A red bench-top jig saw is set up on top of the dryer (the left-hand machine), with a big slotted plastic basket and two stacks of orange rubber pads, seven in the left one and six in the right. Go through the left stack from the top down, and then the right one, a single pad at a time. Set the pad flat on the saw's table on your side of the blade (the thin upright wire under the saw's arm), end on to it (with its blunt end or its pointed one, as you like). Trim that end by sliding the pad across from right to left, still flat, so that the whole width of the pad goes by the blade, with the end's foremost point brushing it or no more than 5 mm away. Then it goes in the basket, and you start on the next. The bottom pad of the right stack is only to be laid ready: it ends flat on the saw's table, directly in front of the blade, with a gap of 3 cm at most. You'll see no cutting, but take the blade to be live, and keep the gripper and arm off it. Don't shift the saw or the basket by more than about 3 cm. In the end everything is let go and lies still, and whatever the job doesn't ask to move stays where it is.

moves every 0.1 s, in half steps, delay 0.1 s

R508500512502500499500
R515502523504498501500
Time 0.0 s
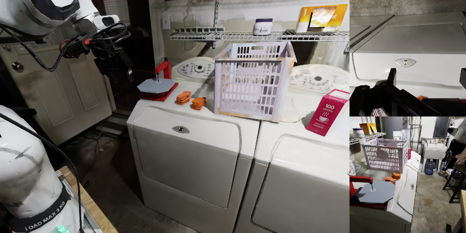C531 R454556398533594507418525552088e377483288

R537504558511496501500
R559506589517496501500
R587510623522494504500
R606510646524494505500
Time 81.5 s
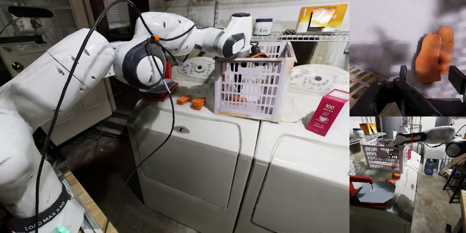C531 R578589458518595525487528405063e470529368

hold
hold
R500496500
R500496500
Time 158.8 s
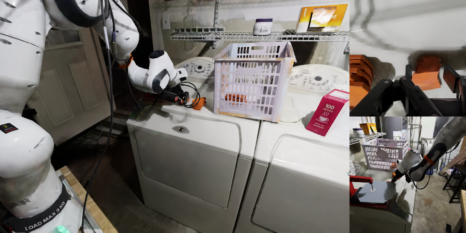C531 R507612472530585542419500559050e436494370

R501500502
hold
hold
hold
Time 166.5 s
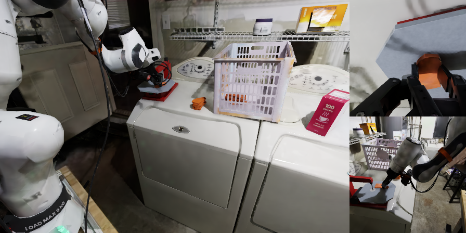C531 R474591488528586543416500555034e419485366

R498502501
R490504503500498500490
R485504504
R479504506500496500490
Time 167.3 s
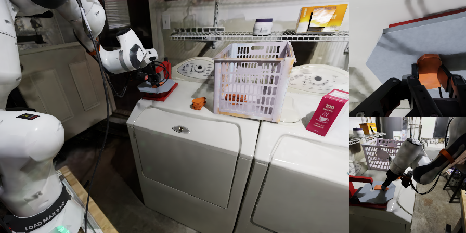C531 R469592489527586544415500553034e418485366

R475502507
R475502507
R475504507500496500490
R475504507
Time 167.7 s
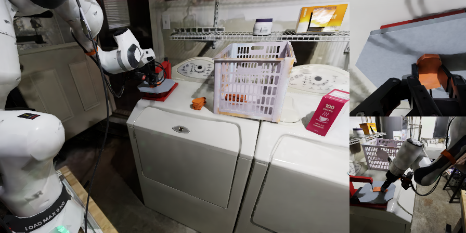C531 R466592491527585545414500552034e417485366

R475504507
R475504507500496500490
R473504508
R473504508
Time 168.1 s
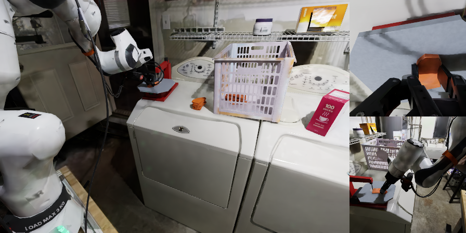C531 R462592492526585545413500550034e416485366

R473504508500496500490
R479504506
R485504504
R490492495
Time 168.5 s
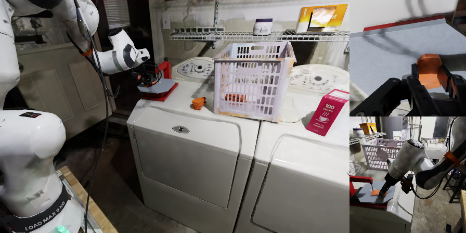C531 R458592493525585546413500549034e415485366

R492482486
R502462464496498501490
R513446444492496500490
R540428420485488500490
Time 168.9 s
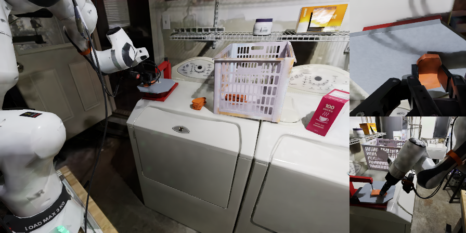C531 R457589491525585546412499548034e415483363

R564412403479482500490
R593396396475474501490
R606386399473468501490
R616380411473462499490
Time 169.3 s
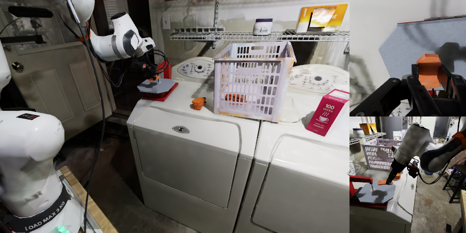C531 R467579482524588542410504544034e417478354

R620378426472456498490
R626378445469452494490
R632380458469448492490
R639386471469446488490
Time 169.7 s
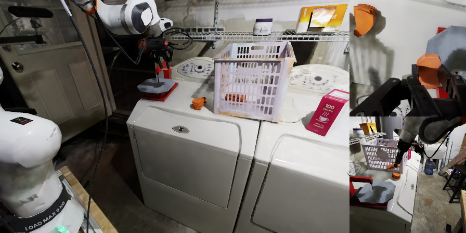C531 R489558465521593532404513524034e420474343

R646390481469442488490
R655398491470440484490
R663404501472438481490
R669412510473438479490
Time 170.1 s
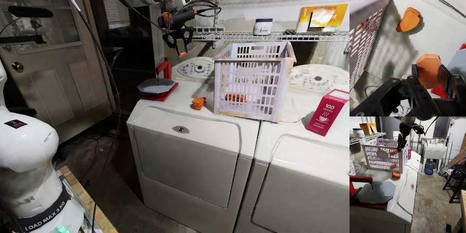C531 R511540456523594523403524497034e425476344

R675420514474438476490
R678432520478436475490
R679442522480436474490
R672466528483436476490
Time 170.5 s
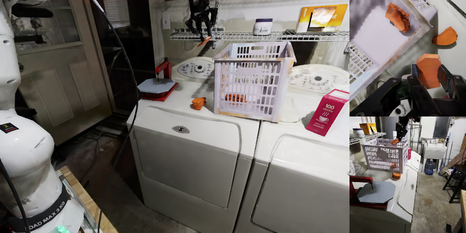C531 R537526451531593519412536468034e434482353

R665484532485436475490
R649520541488436479490
R634546547490434480490
R613584555491436484490
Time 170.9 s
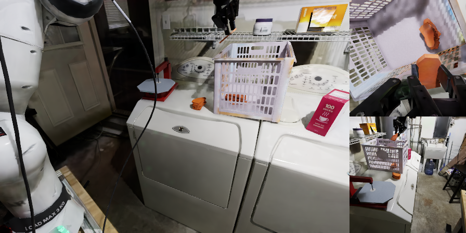C531 R560522450538590520430543442034e446492360

R599608561492436486490
R576638563493438490490
R560656564491438492490e571600523
R542670559489440497490
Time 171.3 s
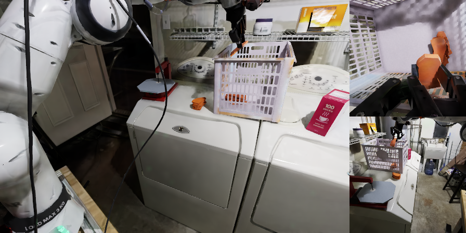C531 R574538454538589524453541422034e457504364

R531676549487442499490
R524668533485448500490
R519662522486450502490
R511638509489456505490
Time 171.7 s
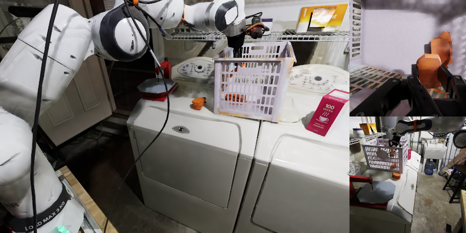C531 R577564459532592524474533409034e463513367

R509616502490462507490
R510582497494470508490
R507556496496476507490
R504534501500484506490
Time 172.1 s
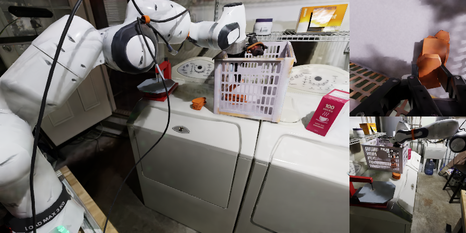C531 R577581457526594522488526404034e466520368

R501518504502488506490
R500510508504490505490
R498508509504492505490
R498510509504492505490
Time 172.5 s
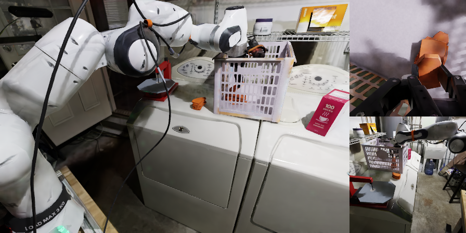C531 R578583457525594522491525404034e467522368

R498512507502492506490
R502510506504494505490
R504504505
R504500507
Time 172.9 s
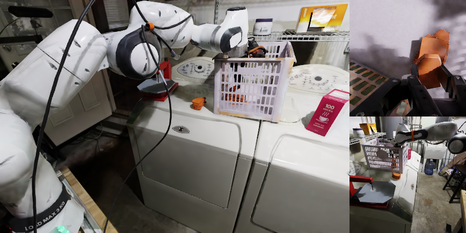C531 R577584457522595522493524403034e468523367

R500498506
R496496507
R495498505
R496498501
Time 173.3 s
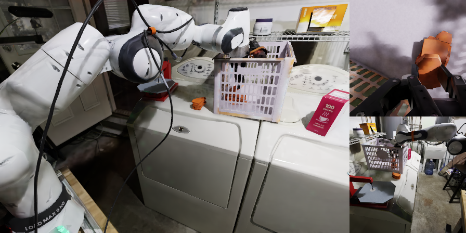C531 R578584457522595524493526404034e469525367

hold
hold
hold
R498500499498500499531
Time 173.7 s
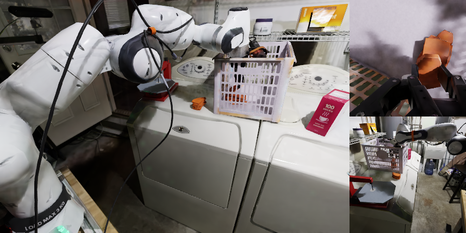C531 R578584458521595524493526404034e469525367

R498500499498500499531
R498500499498500499531
R499500496498500499524
R501500496498502499515
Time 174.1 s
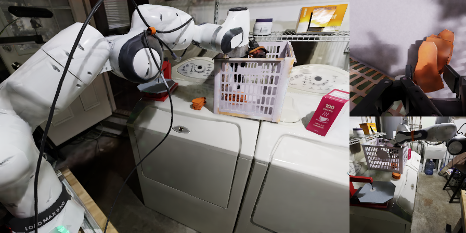C531 R577584458521595524494526404054e469525368

R500500494498502501506
R501500496
hold
hold
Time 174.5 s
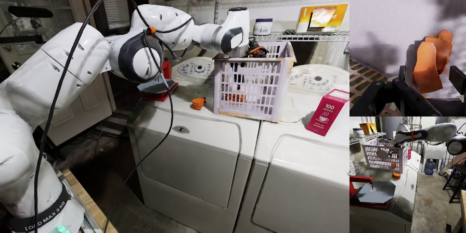C531 R578584458522595524494526404065e469525368

hold
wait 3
R500474508503508497500
R501452516507516496500
R496418522513528494500
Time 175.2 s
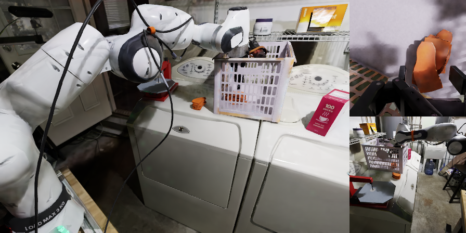C531 R578583458522595524492526404065e468524368

R494390523515536494500
R488366516518542497500
R482352509520548498500
R471350500520552503500
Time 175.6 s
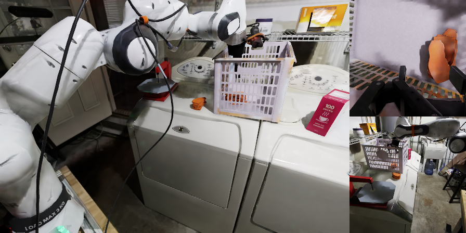C531 R577567462529592526476533409065e465520368

R458352491519556509500
R442364487518560513500
R432374488517562516500
R417398493518566520500
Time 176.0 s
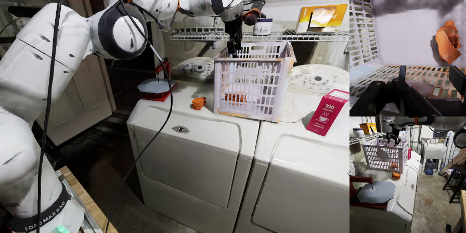C531 R571544462534590527451541423065e460511367

R405418494517568522500
R391454498517570524500
R381482499520572526500
R372518497522572527500
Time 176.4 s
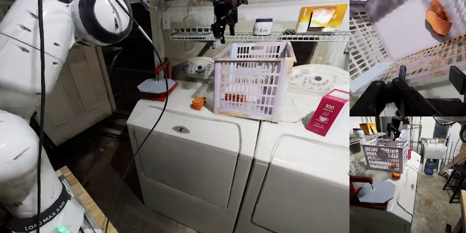C531 R558530464533591525424541449065e452502367

R367542494522572527500
R372574489526572526500
R373596484527570523500
R385622475531568522500
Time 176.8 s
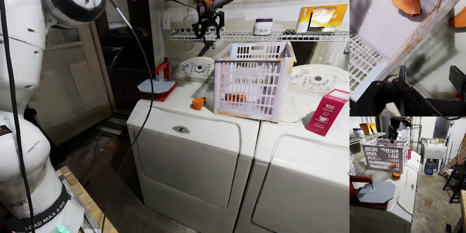C531 R541534467529592525407533486065e441491363

R393640468533566520500
R412654461535562519500
R425662455536558517500
R444664451535552515500
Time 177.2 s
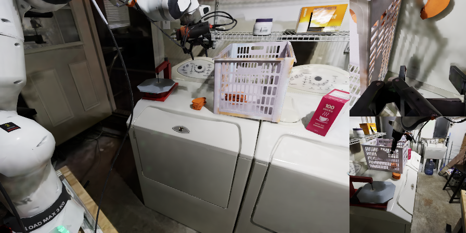C531 R529553467528591530405522524065e433484358

R459662451535546515500
R477650455533538513500e511498488
R490638459531532512500e525510501
R502616472523524508500
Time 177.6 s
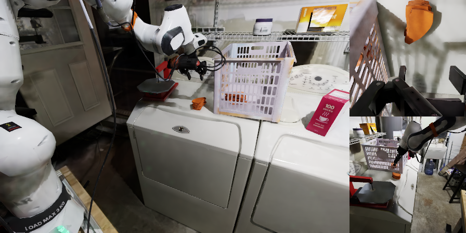C531 R525578461529588537413508549065e432483356

R512602482518516505500
R511574495511506501500
R507554502506498498500
R504530505503496497500
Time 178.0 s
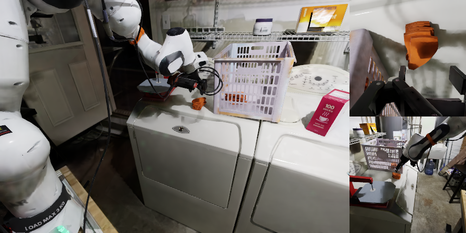C531 R526593457529587541419499558065e436485358

R500514508503494495500
R500504508505494495500
R500502508503494495500
R502502506503494495500
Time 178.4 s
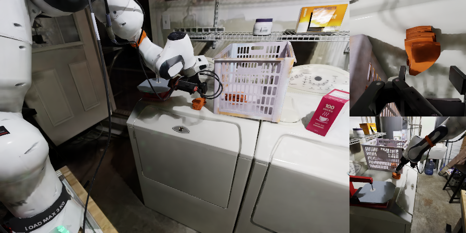C531 R526595457528587541419498559065e438486359

R502502506502494493500
R502504506503496495500
R499506502
R498506499
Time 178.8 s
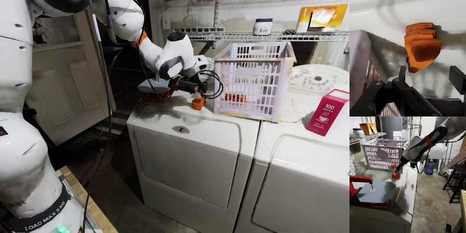C531 R527595458529585543418499557065e438487359

R497502497
hold
hold
hold
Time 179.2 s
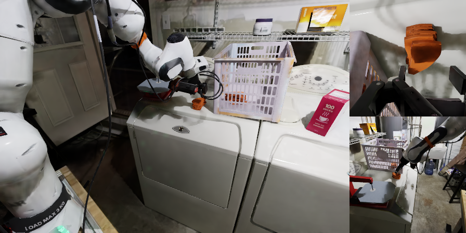C531 R527596458529585543418500557065e439487359

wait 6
R498512499
R499528498
R499542498
R504552501
R509544504
R510534505
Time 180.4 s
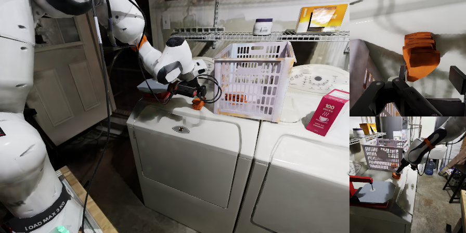C531 R525599457529585543418499557065e439487359

R510520507
R511512509
R511508509
R511508509
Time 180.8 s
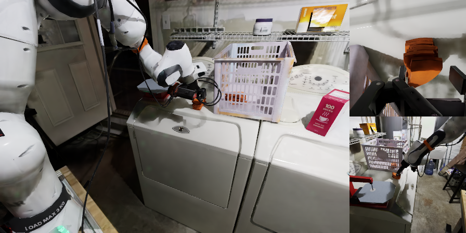C531 R525602456529585543418499557065e440489360

R511508509
R509508510
R507506509
R506502507
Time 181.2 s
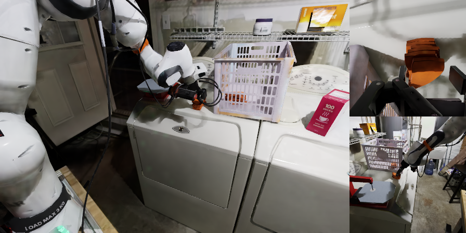C531 R526603457529585543418500557065e441489361

R503500503
hold
hold
hold
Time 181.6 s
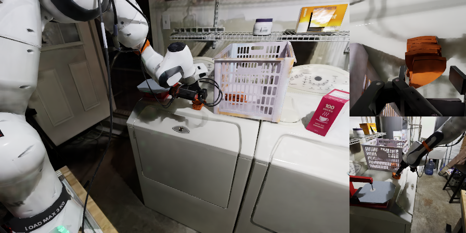C531 R527603458530585543418500557065e442490361

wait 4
R498498499498500501494
R498498499498500501494
hold
hold
hold
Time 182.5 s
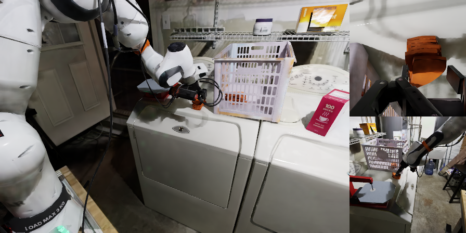C531 R527603458530585543418500557058e441490361

hold
hold
hold
hold
hold
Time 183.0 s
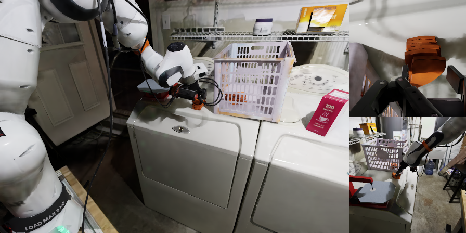C531 R527603458530585543418500557058e441490362

R499498498500500500460
R499498498500500500460
R498500499500500500460
R498500499500500500460
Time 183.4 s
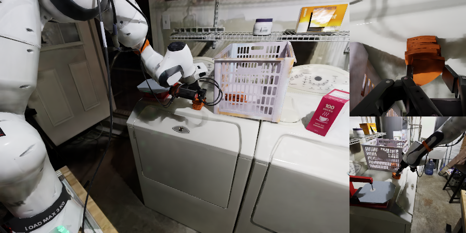C531 R527603458530585543417500556046e441490362

R499502498500500500460
R499502498500500500460
R499502498500500500460
hold
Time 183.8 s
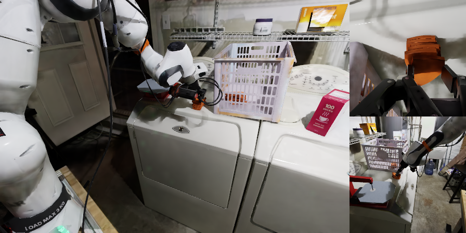C531 R527603458530585543417500556044e441490361

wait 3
R499488498
R499474498
R499436498
R499400496
R466380518501494502490
R432376540501490502490
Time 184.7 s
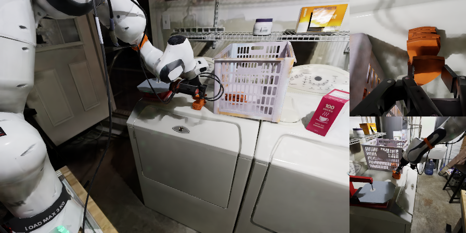C531 R527595457530586543417501556044e439487359

R389412571502482501490
R363454587500478500490
R348490595500474500490
R346510596500474500490
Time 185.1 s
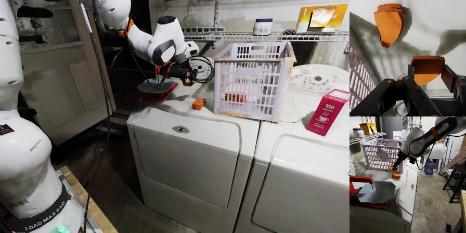C531 R512581467525585546412500548044e431482355

R349512597500474500490
R354508600499474498490
R374522590501478498490
R393538585502480499490
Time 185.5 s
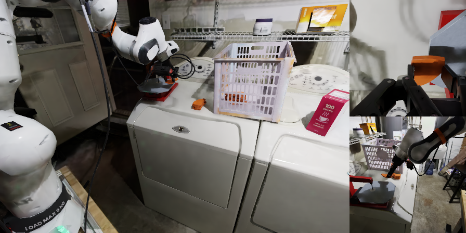C531 R488582481518586548407500536044e426482358

R435548564502488499490
R473550549503494497490
R498536538505498496490
R509522533505500496490
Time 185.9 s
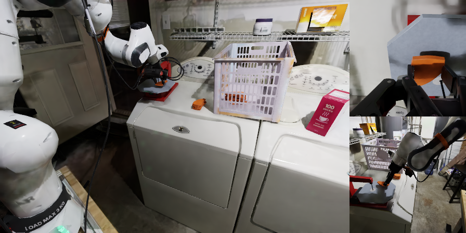C531 R476588486514587548404499529044e425483361

R509508531505500496490
R506500529505500496490
R506498529505500496490
R506500527505500496490
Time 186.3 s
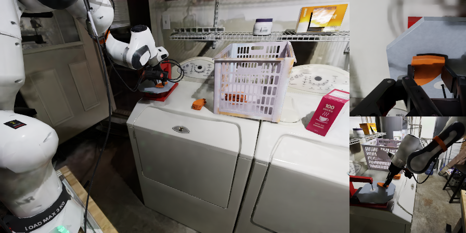C531 R476590487514587548404499529044e425484362

R505504524
R503506518
R503504510
R503502503
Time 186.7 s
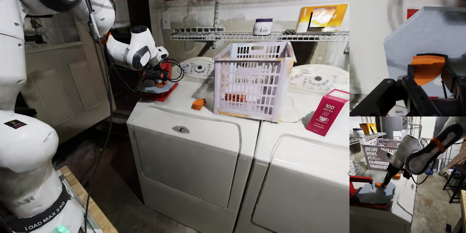C531 R476590490515586550404500529044e425486364

hold
R501496498
R499496496
R499498496
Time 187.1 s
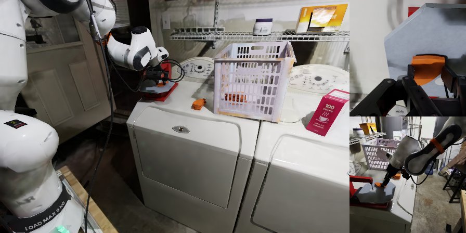C531 R477590491515585550404501529044e425486365

R497498497
R497498497
R497498497
R497498497
R498498494
R495500489
R493500481
R491500482
R491500482
R489500484
R490500486
